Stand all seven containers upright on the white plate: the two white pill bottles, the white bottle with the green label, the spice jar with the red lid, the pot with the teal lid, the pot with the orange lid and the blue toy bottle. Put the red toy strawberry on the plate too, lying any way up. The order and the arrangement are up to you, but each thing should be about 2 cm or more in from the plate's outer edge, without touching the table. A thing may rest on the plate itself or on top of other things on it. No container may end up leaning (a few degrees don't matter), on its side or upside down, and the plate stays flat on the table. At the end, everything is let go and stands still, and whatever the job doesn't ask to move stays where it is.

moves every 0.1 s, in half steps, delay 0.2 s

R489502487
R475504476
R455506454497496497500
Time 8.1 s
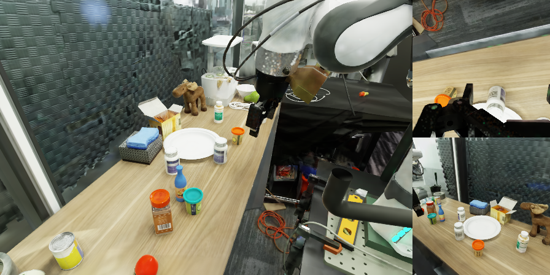C531 R535571377500598521441517421082e639462328

R439506438493492494500
R429508428490490489481
R426510423487488487481
R426510423486488482483
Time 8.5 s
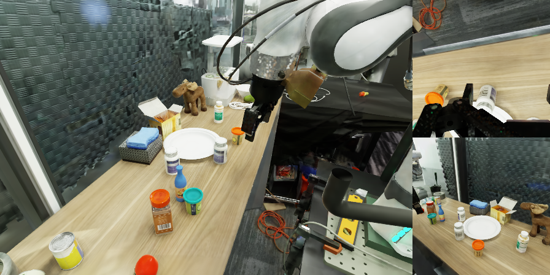C531 R529571370500598520445517418080e635461330

R428510421484488482493
R428510421484488480500
R430510422484486480500
R430508422484486480500
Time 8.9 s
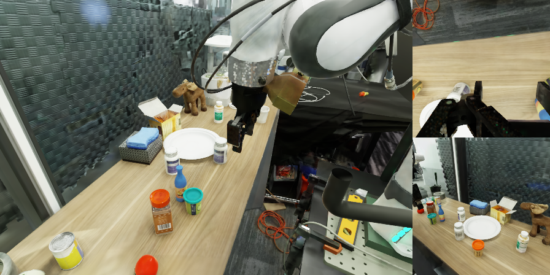C531 R517573358505599515454516413062e622460336

R430508422484486480500
R430508424484486480500
R430508424484484480500
R429508426484484480500
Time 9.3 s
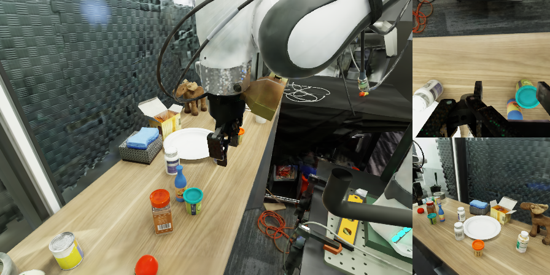C531 R509574349511599510461513409062e611460341

R429508428486484480500
R428508430486482480500
R428508432488480481500
R427508434489480479500
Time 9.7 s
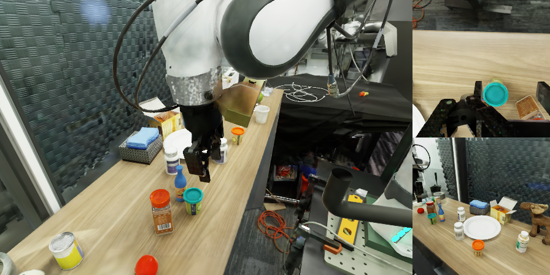C531 R499576337517599503468509406062e598464345

R427510435489480479500
R427514435488480481500
R425518435488480481500
R426524437488482481500
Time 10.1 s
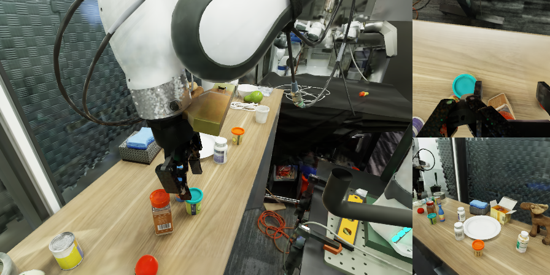C531 R489577327524597499477505403062e584470348

R428528438488482481500
R430538440492484484500
R431546443493488486500
R451534462496492491500
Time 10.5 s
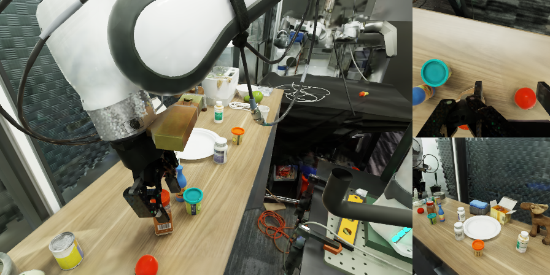C531 R479582316531595496486500401062e570481349

R459538472498494491500
R467538482501498494500
R471538485
R480528491
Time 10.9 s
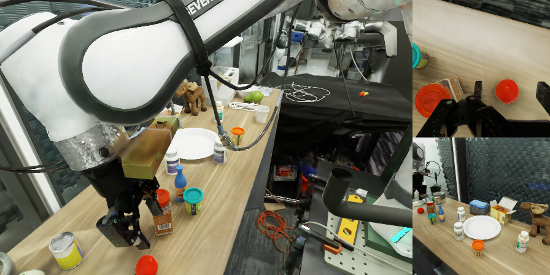C531 R473589310533594494488497401062e561490348

R486528497505500497500
R489526502505500497500
R493524504505500497500
R491522504507500497500
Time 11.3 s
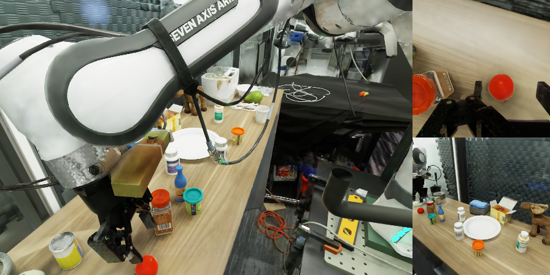C531 R471593308534594493489497401062e558494347

R491522504506500499500
R491522504
R491522504
R489522504
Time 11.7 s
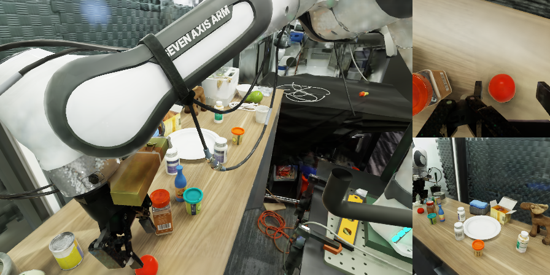C531 R471596308535593494490498401062e557496347

R489516504
R489512504
R489508504
R490506506
